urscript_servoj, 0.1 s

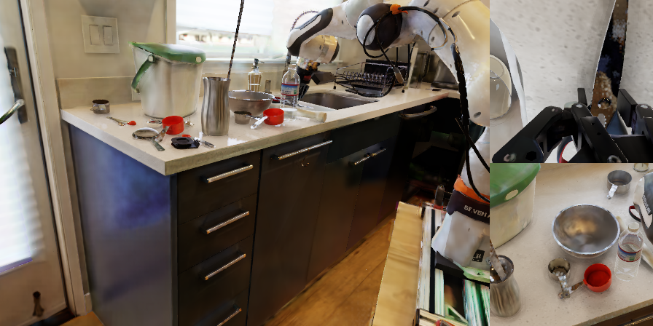R joints -31 53 -18 -62 28 128 -46, 642 -543 22, 29 -8 -95, 17 98 -3, 33. Camera 137 754 273, 45 -82 -35, -86 -50 7
servoj([-0.5484, 0.9253, -0.3084, -1.0798, 0.4962, 2.2307, -0.7989])
rq_move(155)

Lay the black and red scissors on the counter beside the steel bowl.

servoj([-0.5483, 0.9230, -0.3033, -1.0995, 0.5056, 2.2469, -0.8047])
rq_move(255)
